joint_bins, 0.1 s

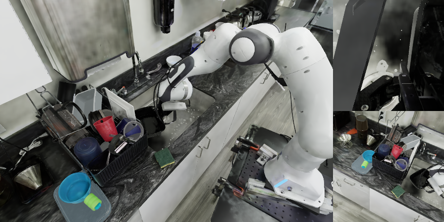R joints -18 50 12 -104 22 158 4, 653 -49 -55, 16 27 -95, 58 75 31, 11. Camera 219 557 784, 37 -59 -72, -84 -54 0

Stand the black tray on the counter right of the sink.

128 128 128 128 128 128 128 1
